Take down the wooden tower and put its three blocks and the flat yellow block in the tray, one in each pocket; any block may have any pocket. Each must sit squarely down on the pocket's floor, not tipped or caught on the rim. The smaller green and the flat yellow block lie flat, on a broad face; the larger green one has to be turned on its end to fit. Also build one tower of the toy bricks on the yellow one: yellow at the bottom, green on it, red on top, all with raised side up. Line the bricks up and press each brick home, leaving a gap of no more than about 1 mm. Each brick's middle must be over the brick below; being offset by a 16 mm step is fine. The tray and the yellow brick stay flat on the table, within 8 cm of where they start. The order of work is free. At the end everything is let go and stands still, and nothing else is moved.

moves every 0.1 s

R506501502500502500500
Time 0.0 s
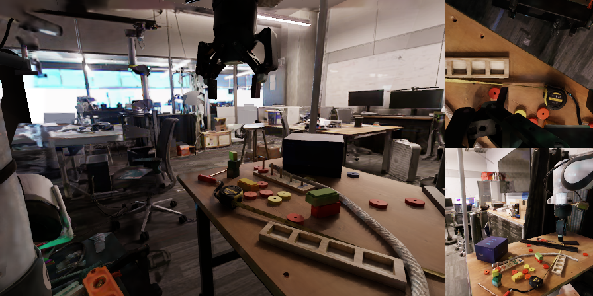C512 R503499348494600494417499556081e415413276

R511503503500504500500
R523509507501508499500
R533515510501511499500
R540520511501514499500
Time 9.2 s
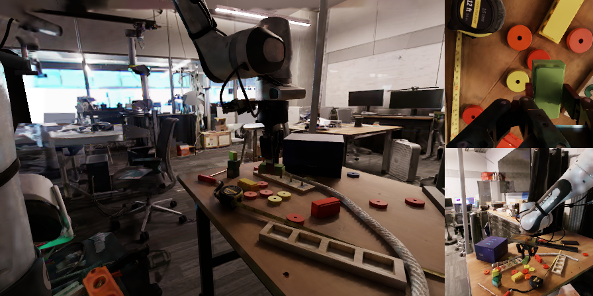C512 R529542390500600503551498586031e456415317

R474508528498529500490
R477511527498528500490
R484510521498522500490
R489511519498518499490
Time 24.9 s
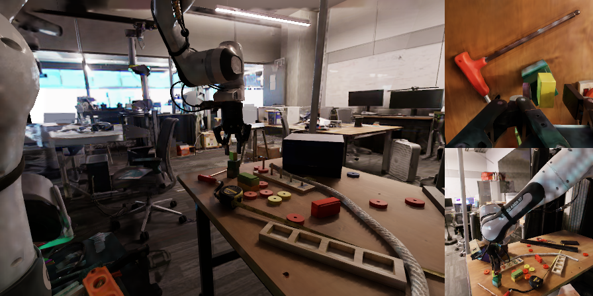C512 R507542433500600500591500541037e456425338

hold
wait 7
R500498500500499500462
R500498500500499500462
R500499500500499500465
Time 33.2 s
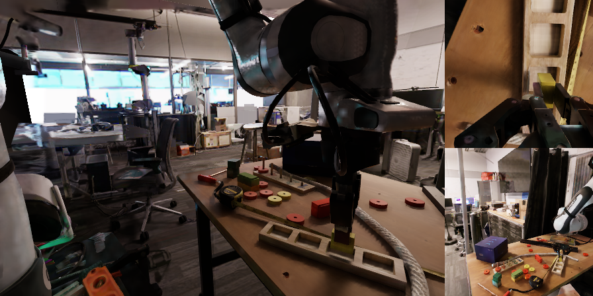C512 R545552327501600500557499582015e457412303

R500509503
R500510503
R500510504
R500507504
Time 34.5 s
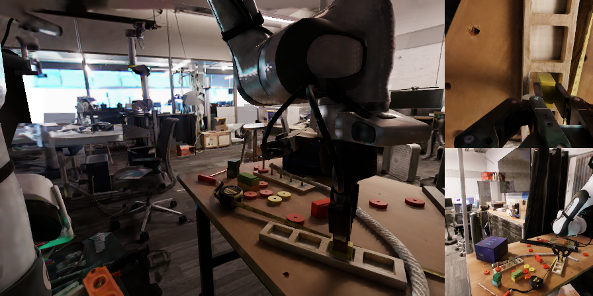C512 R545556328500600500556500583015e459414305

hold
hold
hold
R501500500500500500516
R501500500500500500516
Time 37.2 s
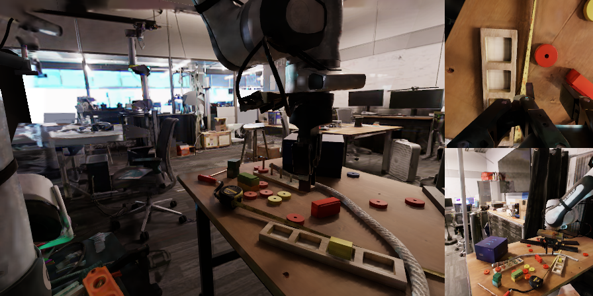C512 R538539351501600503554497584030e449411301

R479486536497502500507
R479487536497502500507
R480488536497502501509
R481489537497503501500
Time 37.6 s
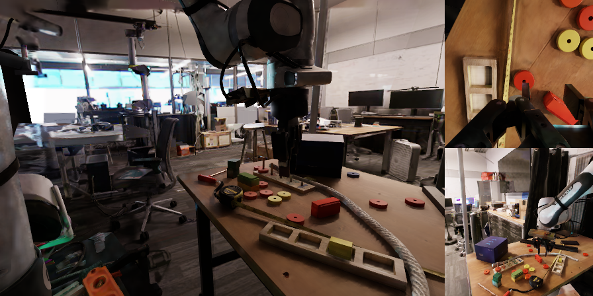C512 R532536365501600503554497584040e448411303

R482491537497503501506
R482493539497503501500
R483496540497503501506
R483497541497503501500
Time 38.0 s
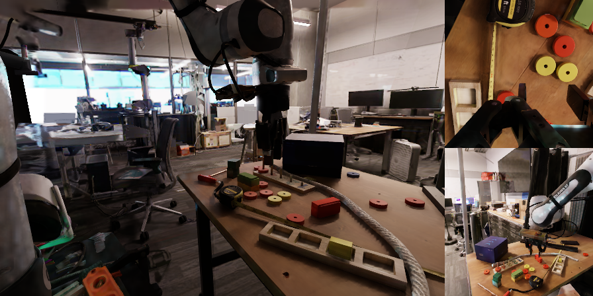C512 R527534378502600503554497584047e448411306

R483499541497503501506
R483499541497503501500
R483500542497503501505
R484500542497504501500
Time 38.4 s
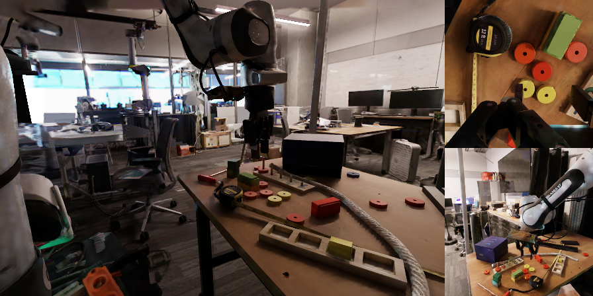C512 R522533391502600503553497585053e450412312

R484501542497504501500
R484502542497504502500
R485503542497503502500
R485504543497503501500
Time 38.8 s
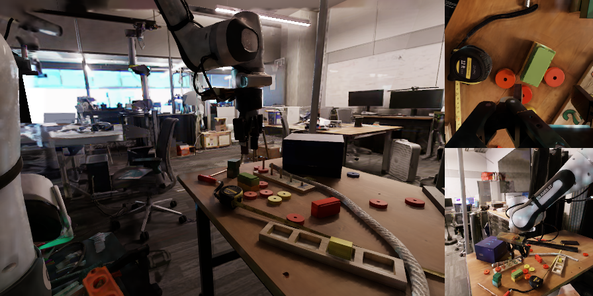C512 R517534405501600503553497584054e451414318

R485506543497503501500
R485507543497504501500
R485509542497504501500
R487509539497504501500
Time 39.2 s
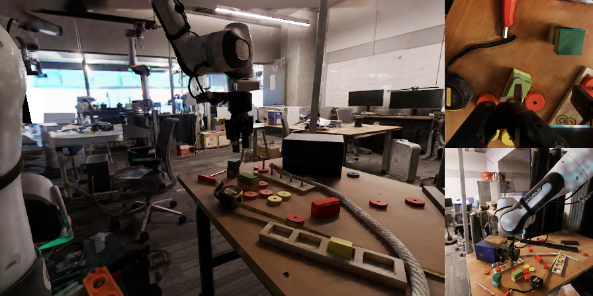C512 R511536418501600503554497584054e454417326

R491508529497503501500
R494509523497503500500
R496509518497503500500
R496509515497503500500
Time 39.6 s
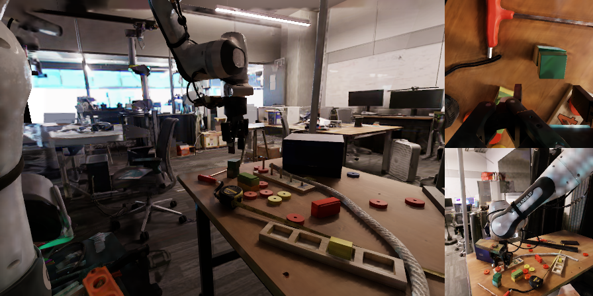C512 R509539426500600503554498584054e455421331

R496508513497503500500
R497507510497503500500
R499504506497503500500
R499504503497503500500
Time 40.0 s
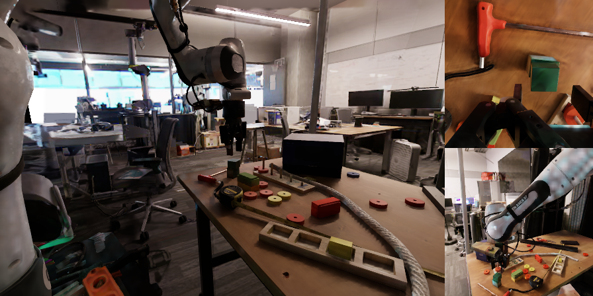C512 R508541430500600503554498584054e456423335

R499505502497503499500
R499506501497503499500
R498507502497503499500
R499507502498503499500
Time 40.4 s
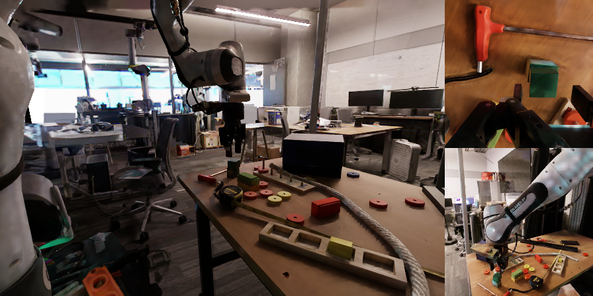C512 R507543431500600502554499584054e457424336

R501504501498503499500
R502502500498503499500
R502500500498503499500
R502500499498503499500
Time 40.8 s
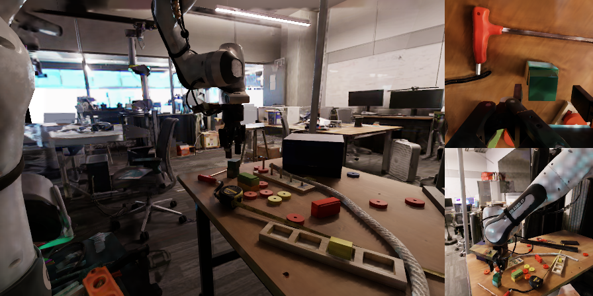C512 R507544432499600502554499584054e457424337

R502499498498503499500
R501500498498503499500
R501499498498502499500
R501500497
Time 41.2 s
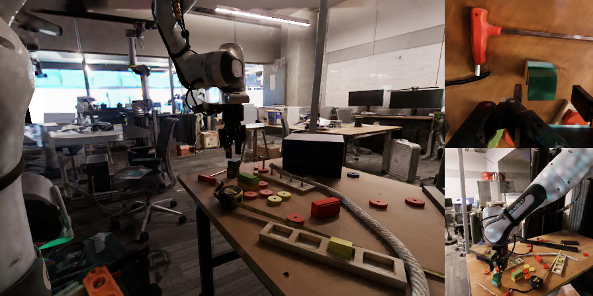C512 R507544432500600501556499583054e457424337

R501499498
hold
hold
hold
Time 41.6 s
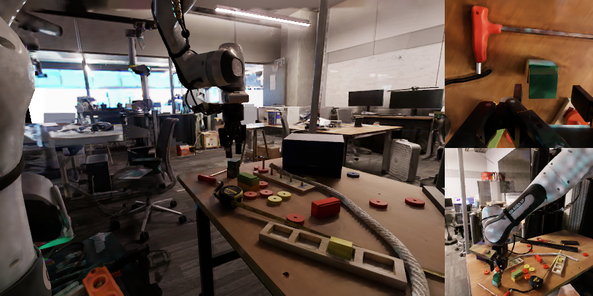C512 R507544431500600500556500583054e457425337

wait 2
R500503500
R499505499500498500500
R499508499
R499509500
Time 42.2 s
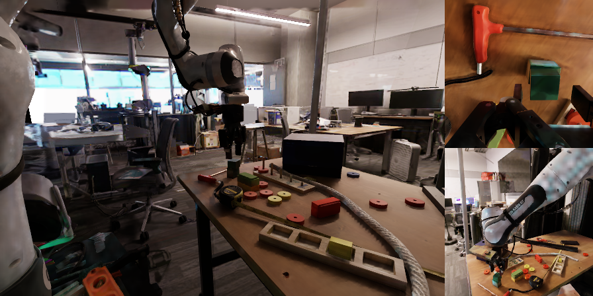C512 R507545431500600499556501583054e457425338

R500510500501497500500
R500509501501497500500
R501509501502497499500
R501509502502497499500
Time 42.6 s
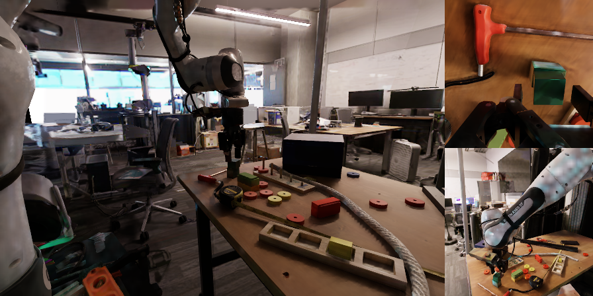C512 R507547431500600498555502583054e458426339

R502507502502497499500
R501505502502498499500
R502503502503498499500
R502501503503498499500
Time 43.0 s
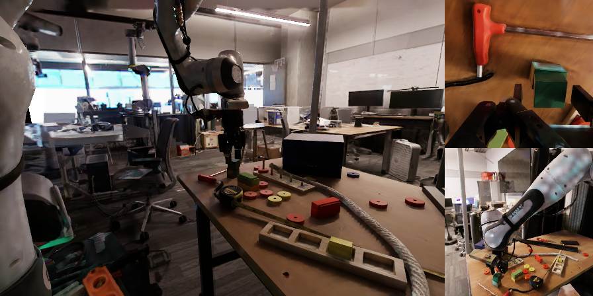C512 R507549431500600497555502584054e458426339

R502501502503498500500
R501501502503498500500
hold
hold
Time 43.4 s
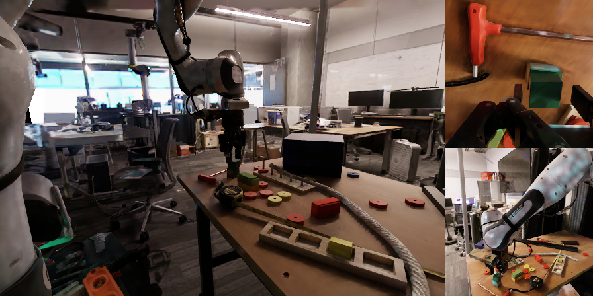C512 R507549432501600499554500584054e458426339

R499501498
R499500497
R499499498
R499498498
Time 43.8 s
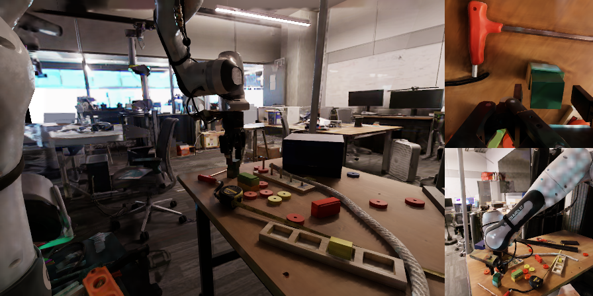C512 R507549431501600500553500585054e458426339

R499498499
R499498499
R499498499
R499498499
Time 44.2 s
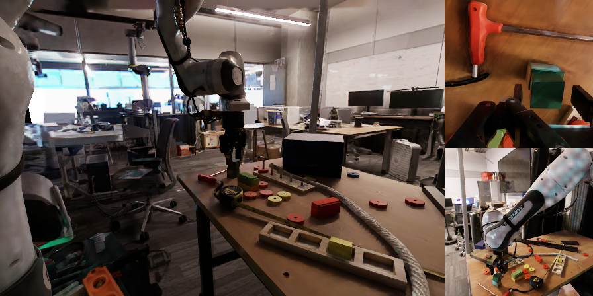C512 R507549431500600500553500585054e458426339

R499498499500500500460
R499498499500500500460
R499499499499500500460
R499500500499500500460
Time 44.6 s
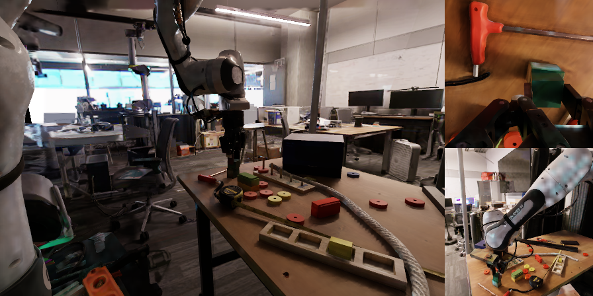C512 R507549431500600500553499585033e458426339

R499500500499500500465
R499500500499500500467
R499500500499500500467
R500500500499500500467
R500500499
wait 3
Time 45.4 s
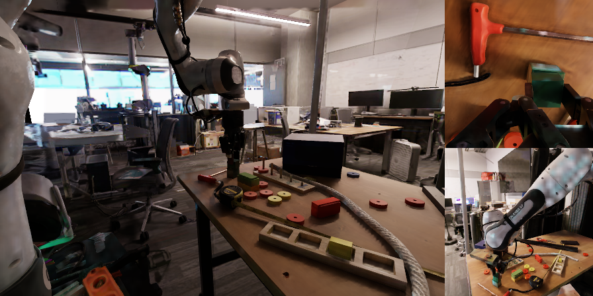C512 R507549431500600500553500585033e458426339

R501494498
R502487497
R505478488
R509470479
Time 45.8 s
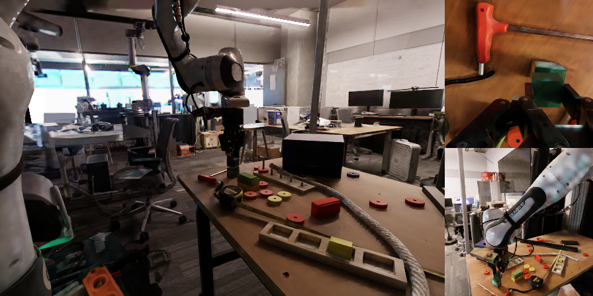C512 R507546430500600499553501585033e457424337

R513471467
R515474457
R514481450
R513486447
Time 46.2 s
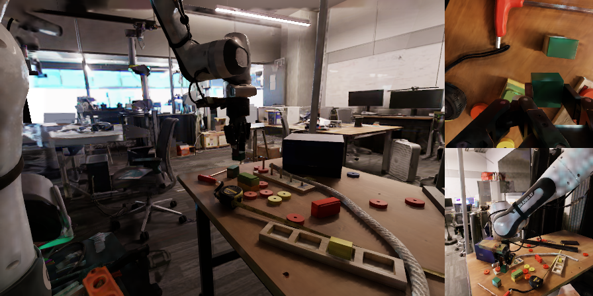C512 R511539419500600499554501584033e455420329

R512490447501500499490
R512493448
R512494449
R513496451503500499490
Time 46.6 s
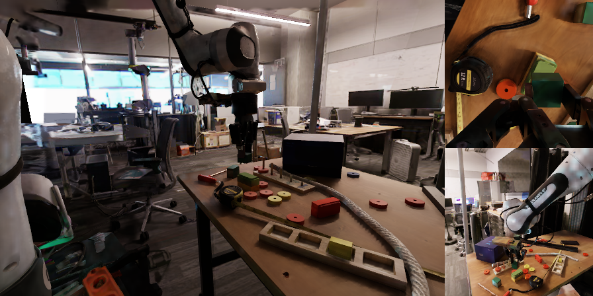C512 R515537404499600497554503584033e453415321

R514497451503500498490
R515498452504500498490
R515499453504500498490
R515499453504500498490
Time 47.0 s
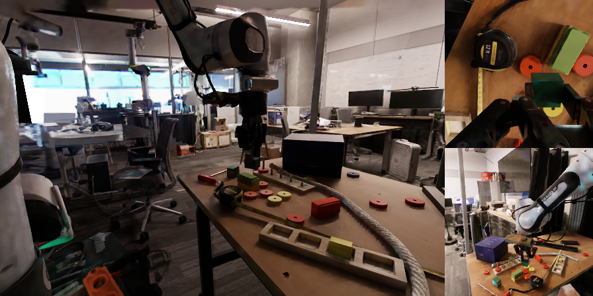C512 R518537390499600497555503583033e450413314

R515500453503500498490
R515500453503499498490
R516501454503499497490
R517502454503499497490
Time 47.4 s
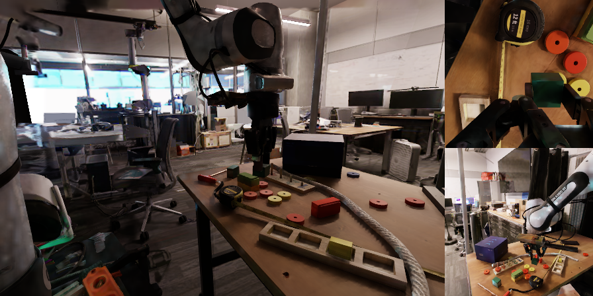C512 R521538377498600497555504583033e449411308

R517503454503499497490
R518504453503499496490
R518505453503499496490
R518506453502499496490
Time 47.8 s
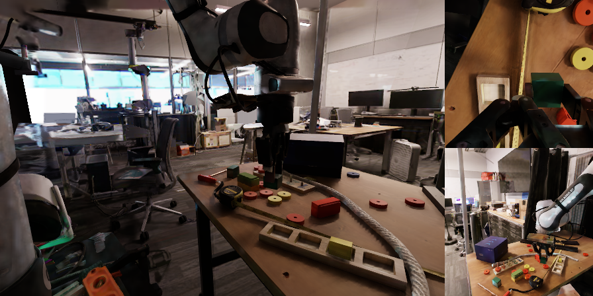C512 R525540363498600498556503583033e447410303

R517507454502499496490
R518508455502499496490
R518510456502499496490
R517511459502499497490
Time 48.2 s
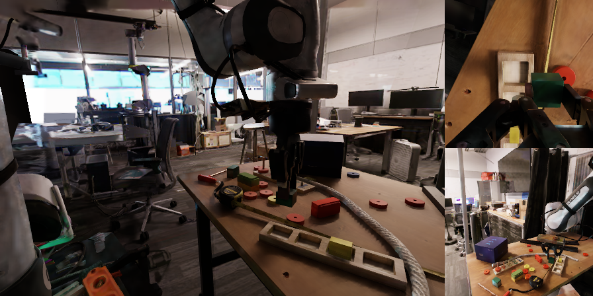C512 R529543350498600498556503583033e447410300

R514509469502499497490
R513509475502499496490
R512510481502499496490
R512511483502499496490
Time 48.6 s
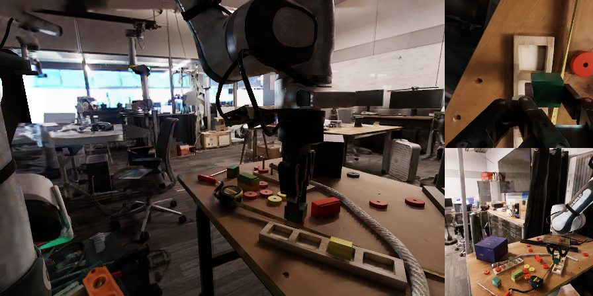C512 R531546340498600499556502583033e448410299

R512511484501499497490
R512510486501499497490
R512510489501499497490
R512510492501499497490
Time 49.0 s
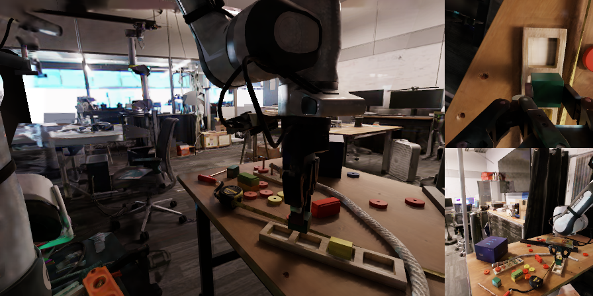C512 R531549336498600499556502583033e449410299

R512511493501500497490
R512511494501500497490
R511511495501500497490
R511508496501500497490
